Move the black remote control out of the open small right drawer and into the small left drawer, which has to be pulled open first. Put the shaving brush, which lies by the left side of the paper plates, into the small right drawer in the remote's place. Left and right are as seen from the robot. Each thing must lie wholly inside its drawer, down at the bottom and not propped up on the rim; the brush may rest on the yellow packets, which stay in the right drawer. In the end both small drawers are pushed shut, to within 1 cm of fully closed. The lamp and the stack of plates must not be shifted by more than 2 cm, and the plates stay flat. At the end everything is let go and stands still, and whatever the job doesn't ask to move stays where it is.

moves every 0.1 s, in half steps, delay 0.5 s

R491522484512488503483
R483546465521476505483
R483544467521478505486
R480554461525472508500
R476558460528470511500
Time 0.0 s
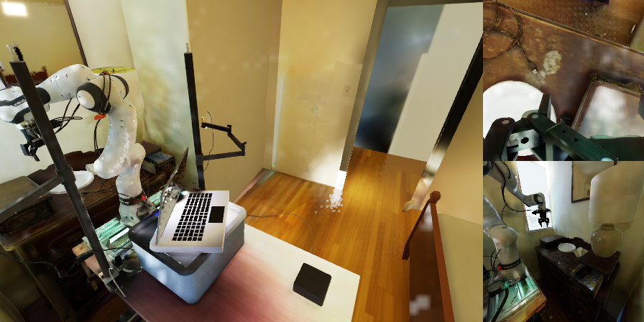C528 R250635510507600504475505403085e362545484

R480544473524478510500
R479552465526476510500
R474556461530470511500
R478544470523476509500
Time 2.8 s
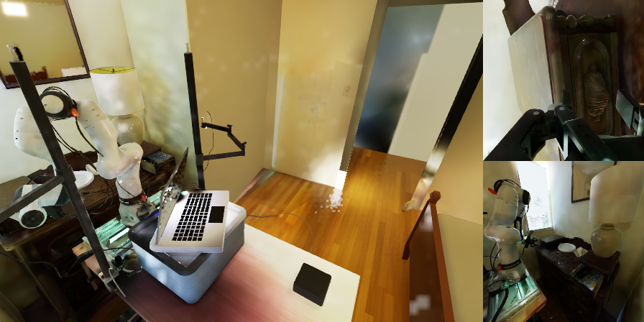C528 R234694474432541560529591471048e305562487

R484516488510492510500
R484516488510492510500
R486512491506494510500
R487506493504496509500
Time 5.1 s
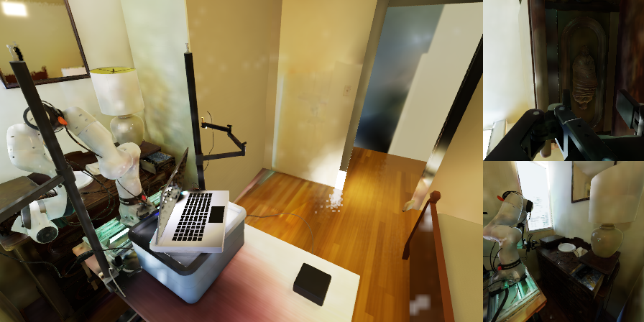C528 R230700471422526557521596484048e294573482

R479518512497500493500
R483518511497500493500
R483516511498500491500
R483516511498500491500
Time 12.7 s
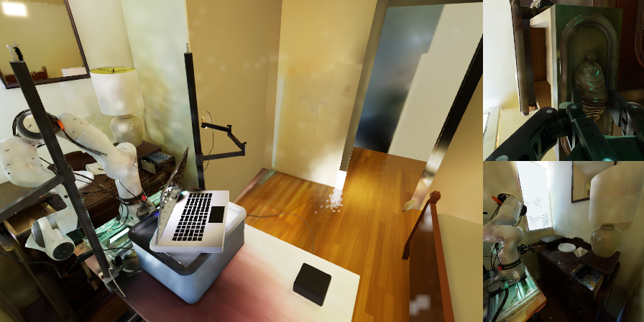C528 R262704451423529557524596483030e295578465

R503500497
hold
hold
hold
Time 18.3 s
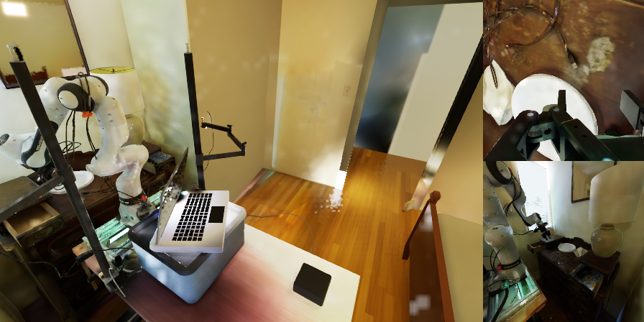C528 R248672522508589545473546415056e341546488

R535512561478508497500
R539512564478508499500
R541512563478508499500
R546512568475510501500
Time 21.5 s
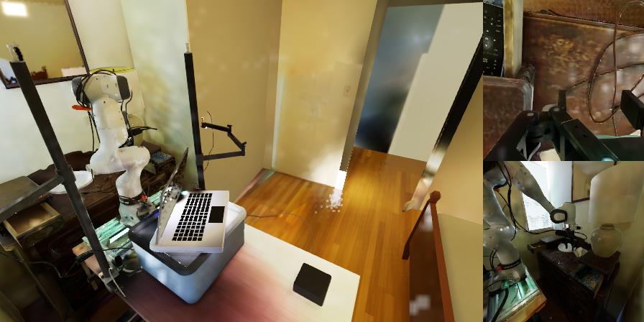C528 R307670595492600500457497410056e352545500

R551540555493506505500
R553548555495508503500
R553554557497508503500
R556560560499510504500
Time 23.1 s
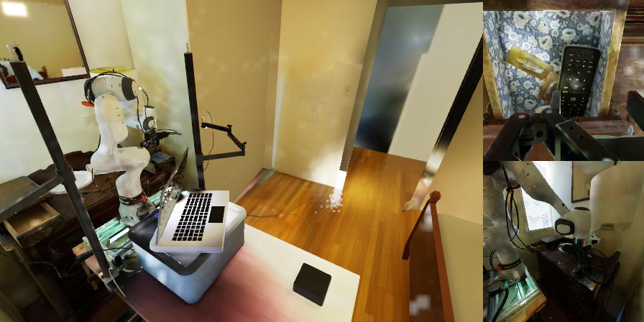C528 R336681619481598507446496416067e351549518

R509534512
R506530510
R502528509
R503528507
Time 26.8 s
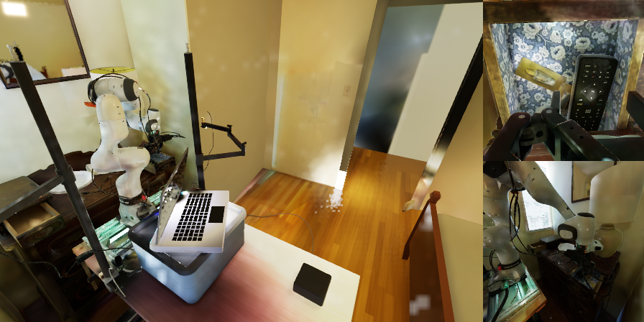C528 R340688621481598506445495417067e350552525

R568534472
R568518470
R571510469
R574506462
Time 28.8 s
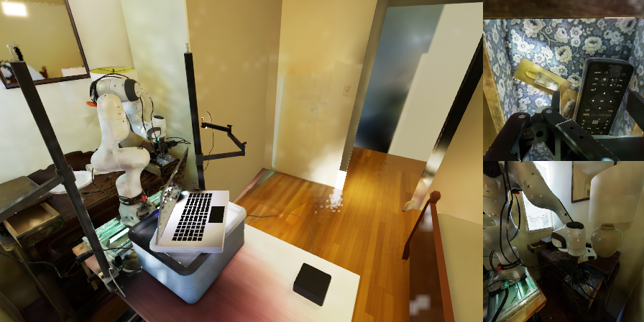C528 R347695617480597511446499416067e351552526

R471510530495502503500
R471510528497504503500
R473510527497504503500
R474510525497504503500
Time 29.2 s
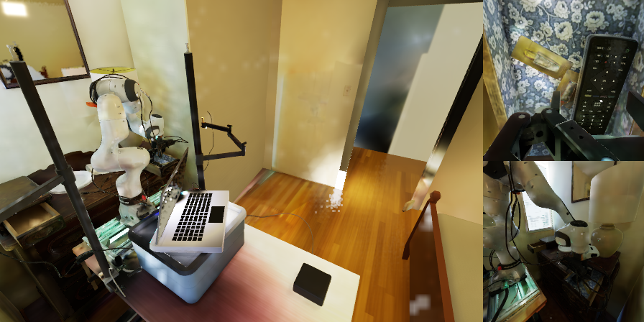C528 R343694620479597511445498416067e350553527

R474508525495504503500
R479510522495504503500
R483510519495502503500
R488512518
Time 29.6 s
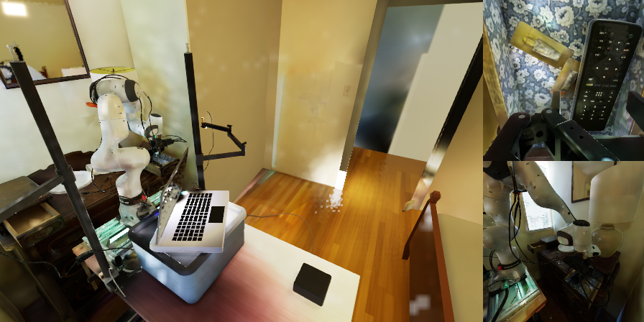C528 R340694622478597511446498416067e349553528

R488512516
R488512516
R491512514
R493512515
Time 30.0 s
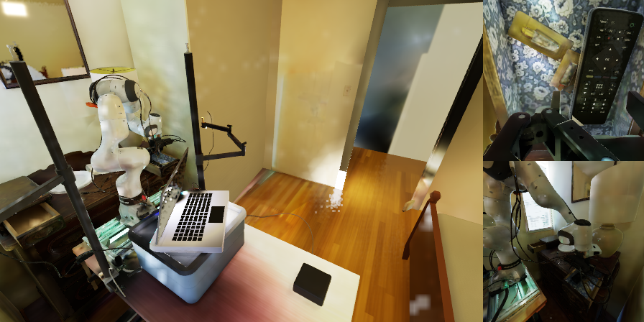C528 R338693623478597511445497416067e349554529

R495510511
R499506506
hold
hold
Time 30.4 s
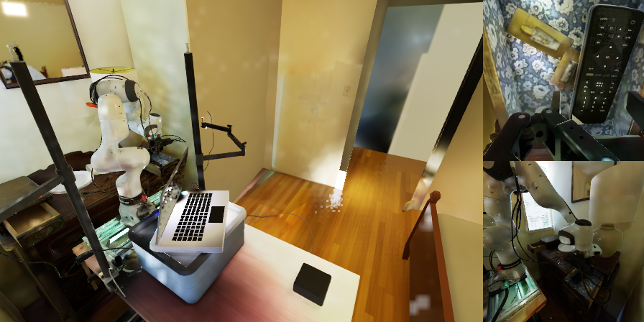C528 R337694624477597511445496416067e349554530

R502494498
R501494496
R499496496
R499496496
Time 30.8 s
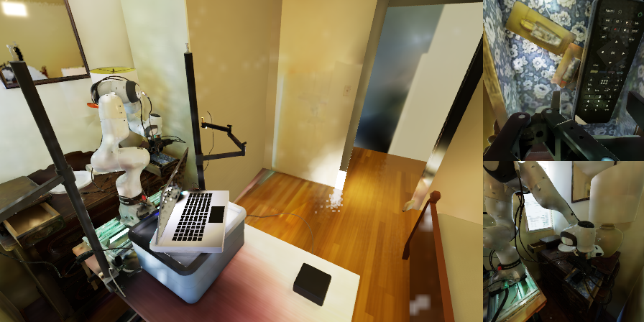C528 R337695626477597509445495417067e348555532

R499496496
R501496496
R501496496
R501496496
R501496496
R501498496
R501498494
R501500494
R501500494
hold
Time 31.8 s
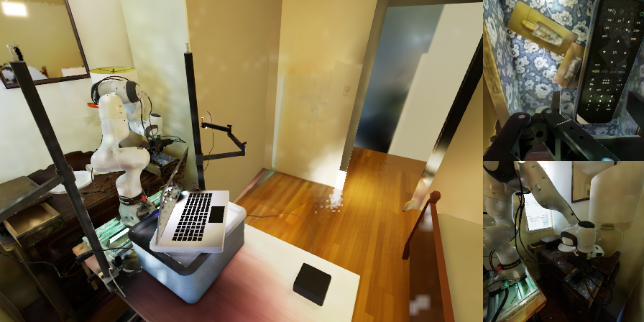C528 R337695626477597510445495417067e348555532

hold
hold
hold
hold
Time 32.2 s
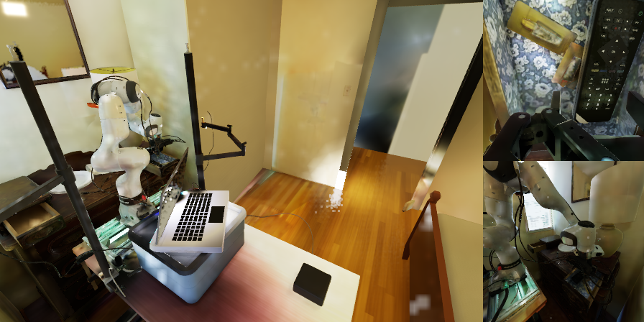C528 R337695626477597510445495417067e348555532

R480516514
R463530527
R463532528
R469538530
R481538531
R488536526
R489532522505504497500
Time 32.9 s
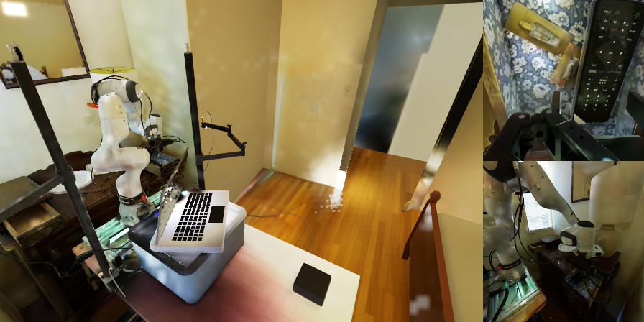C528 R335695625476597509445494417067e348555532

R486526517505504497500
R483524511
R483522504
R484522500
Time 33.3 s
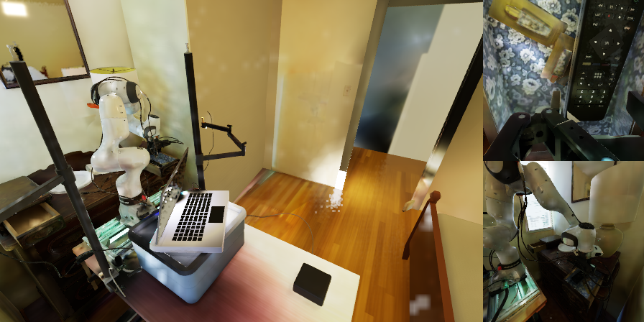C528 R332698625476597508446493416067e347557534

R486526499
R486532499
R488536499
R488540497
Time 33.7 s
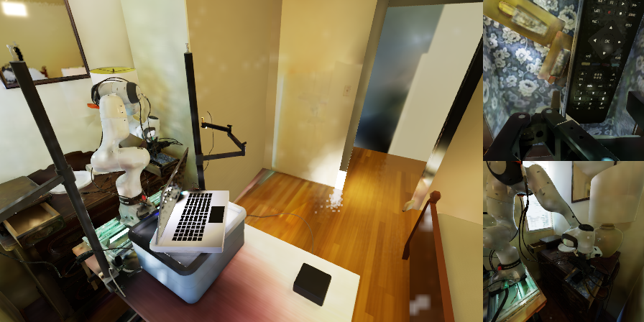C528 R330699625476597508445493417067e346557535

R488544497
R488544497
R490542500500502498500
R491540504500506500500
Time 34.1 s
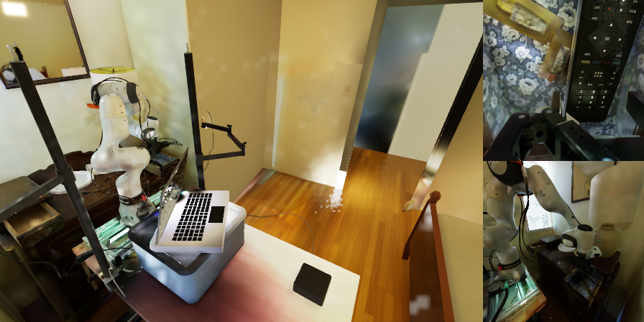C528 R330700626476597510444495417066e346558535

R493536505500512500500
R494532507498516498500
R492528506498514498500
R492524508500510498500
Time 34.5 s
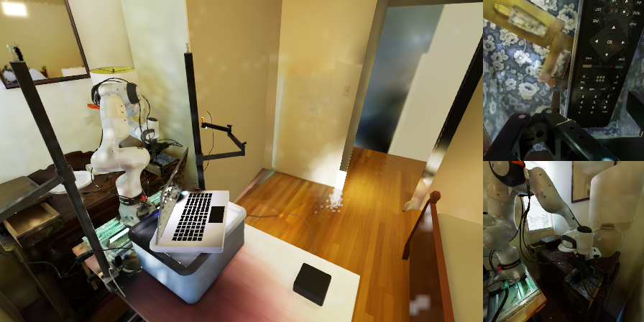C528 R330702626477597511443495418066e346558536

R492522508500506498500
R490520508
R490520508
R490520508
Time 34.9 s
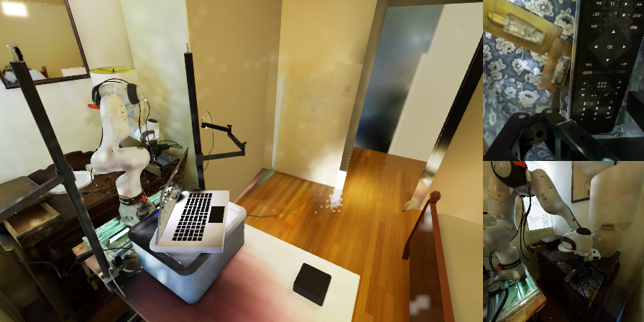C528 R331704626477597511438494422066e345559537

R492518508
R492516508
R492514506
R494510507
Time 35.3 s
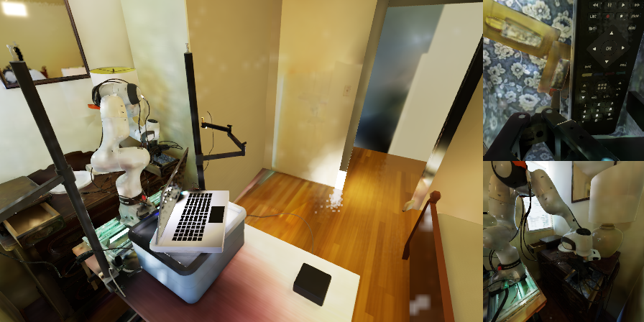C528 R331704626477597511436494423066e345560538

R497506503
R498506500
R500506498
R500506498
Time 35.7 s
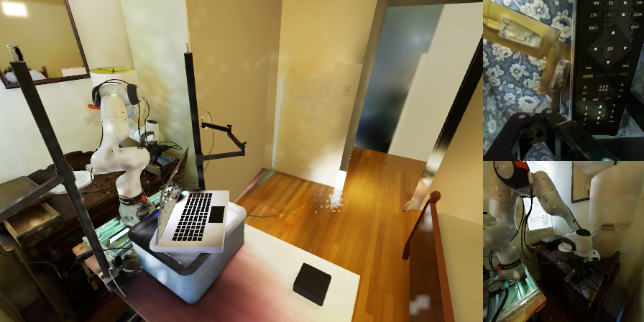C528 R330706626478597512436495424066e344560539

R500506498500500498460
R500506498500500498460
R500506498500500498460
R505506497500500500460
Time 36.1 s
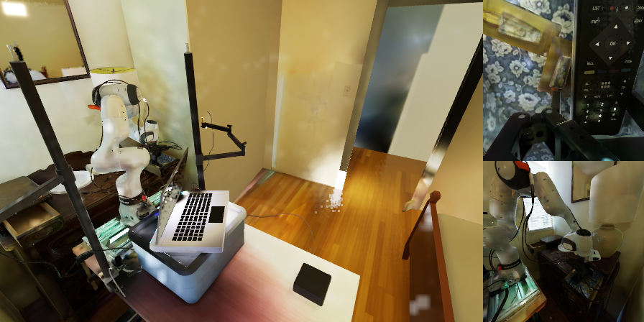C528 R329706627477597512436495424066e344561539

R505506497500500500460
R505506497500500500460
R505506497
R505506497
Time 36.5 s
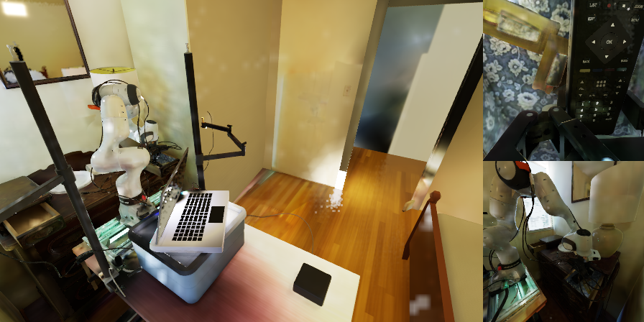C528 R329706627478597513436495424057e344561539

R505506497
R505506497
R505506497
R505506497
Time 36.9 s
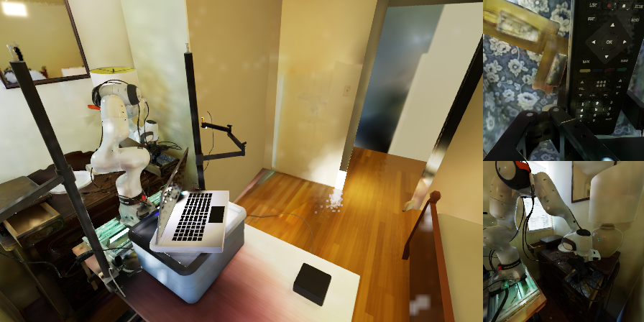C528 R329706627478597513435495424057e344560539

R505506497
R505506497
R505506497
R505506497
R505506497
R505506497
R521492490495498495490
R535478483492498490490
R547454476486498482490
R556432472478498479490
R549396474473500475490
R537364482471500473490
R512342484475500474490
R492334480479500475490
R471364467487500483490
R459398454494498490490
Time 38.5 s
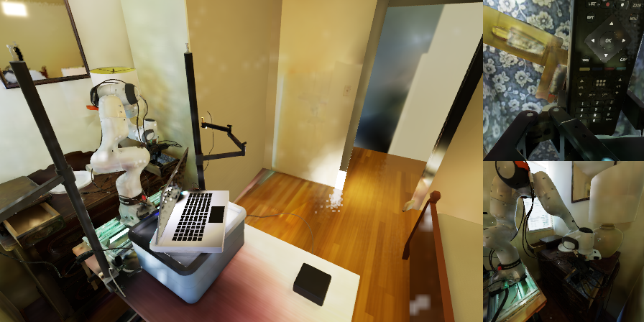C528 R334703624488599503436495424057e343559536

R453426446499498496490
R468446452
R470454444503498497490
R469454440502498498490
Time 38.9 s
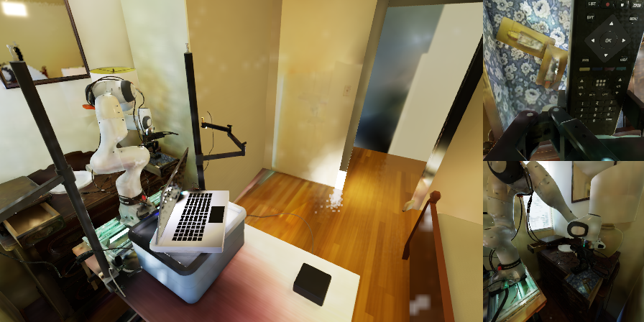C528 R330685623500600492436494424057e343555529

R459452435504496499490
R471452446506496499490
R467454445506498499490
R465456445508498500490
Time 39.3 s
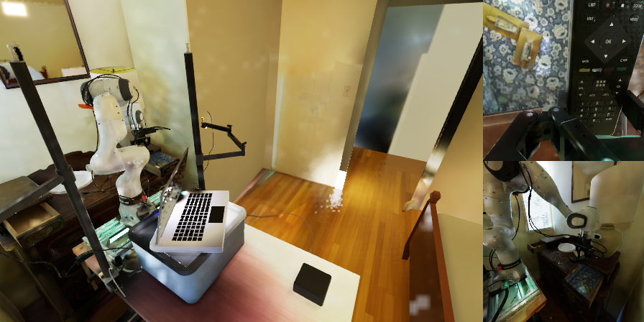C528 R319679618500600493437494423057e343552523

R458458441508498500490
R470462450508498500490
R469464448508500500490
R469466448508500500490
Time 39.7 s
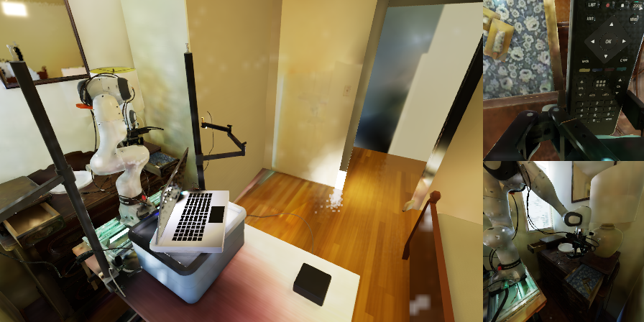C528 R310677610500600493438494422057e343550518

R462466442508500500490
R472468453506500499490
R470468450506502499490
R468470450506502499490
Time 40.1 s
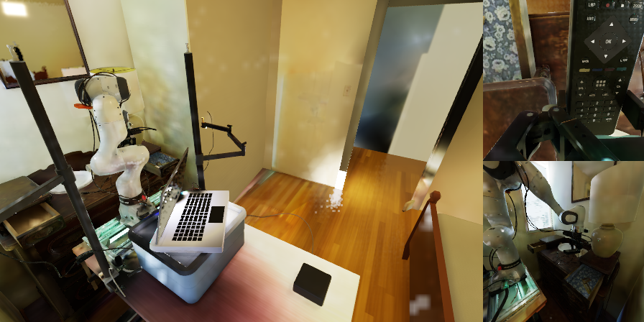C528 R300675603500600494439495421057e344548514

R461472444506502499490
R474472453506502499490
R472474453
R470474450
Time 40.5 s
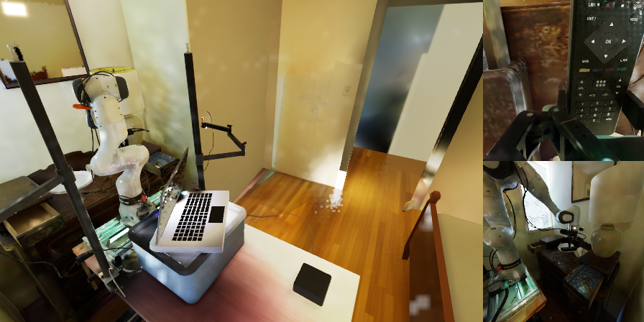C528 R290674595499600495439495421057e344548511

R463474445504504499490
R473474455
R472476453
R470476450
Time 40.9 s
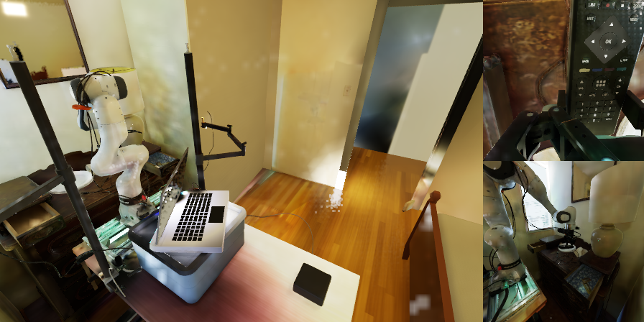C528 R281674587499600495439495421057e343547508

R463476445
R473476455504502499490
R474476451
R473476447
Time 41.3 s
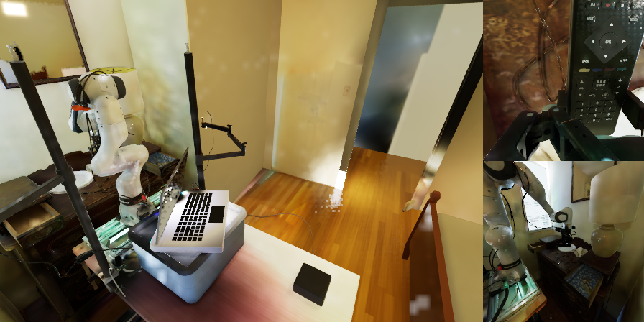C528 R273674579500600495438496422057e342547507

R469476440
R480476452
R481474449502500500490
R482474445
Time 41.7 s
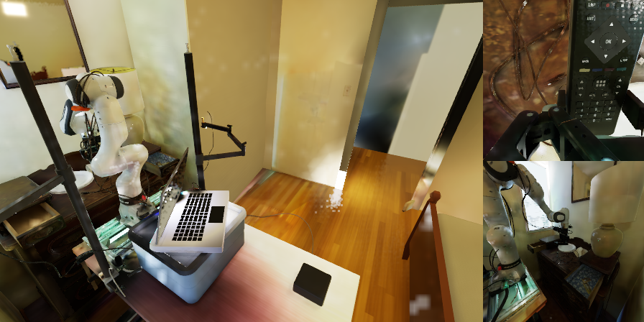C528 R264674570500600495438496422057e341547505

R478472434
R486472445
R489470440502498502490
R492470437
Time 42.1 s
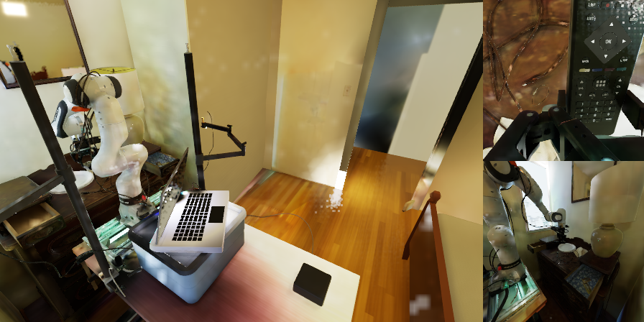C528 R258674561501600495438496422057e340547504

R492468426503496503490
R497468442
R500468438503496503490
R501468434503496503490
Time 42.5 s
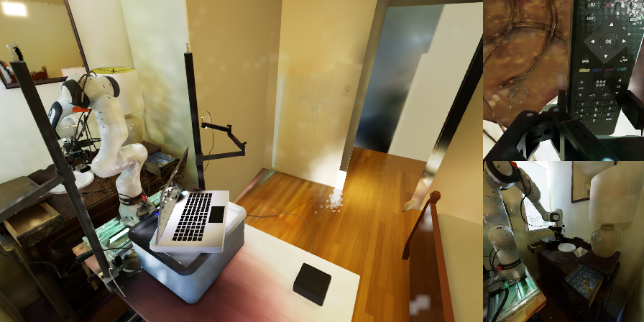C528 R251674550501600494439496421057e339547502

R500468426503494503490
R505468442503496503490
R505468440505496503490
R506468438505494503490
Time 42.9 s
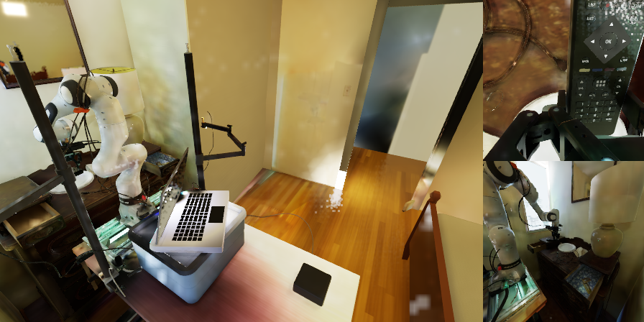C528 R246673538501600494442496419057e339547499

R504468429505494503490
R507468444503496503490
R507470442503496503490
R507470442503494503490
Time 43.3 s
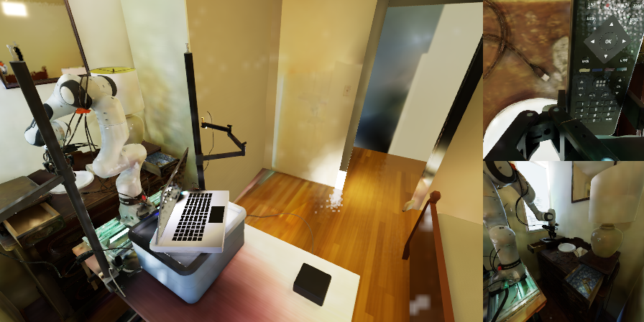C528 R243672526501600494445496417057e340546496

R503470431503494503490
R506472446503496503490
R505474444503496503490
R505474442
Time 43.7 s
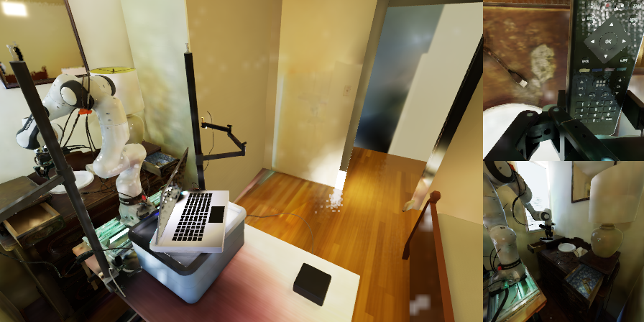C528 R241671514500600495448496414057e341546494

R501476433504498501490
R501476449
R498478446502500500490
R494482445
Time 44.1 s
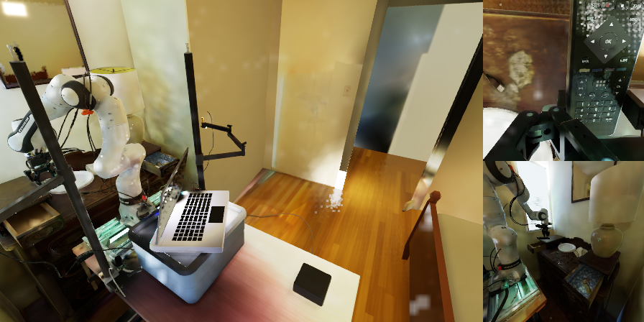C528 R239670502500600494452495412057e342546492

R488484434498502500490
R489486448
R485500447497506497490
R486512445495510495490
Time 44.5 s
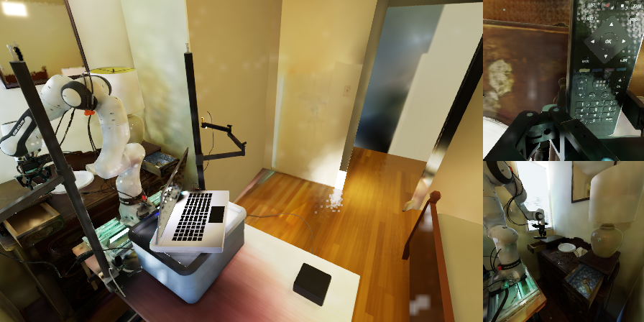C528 R239670490501600495454496411057e342546490

R483520441494512492490
R482516453495510493490
R482524471495508495490
R483528492497506497490
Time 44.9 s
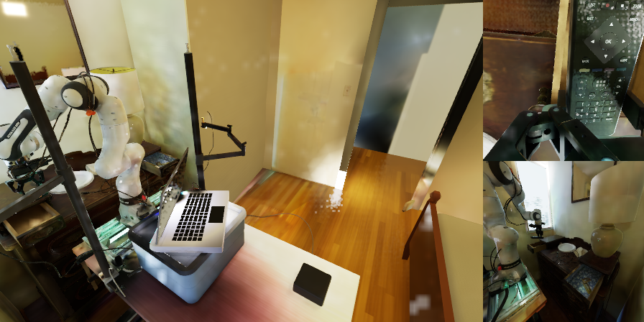C528 R238671479501600493454495412057e340546489

R485530503
R488526508
R488518509
R490510510
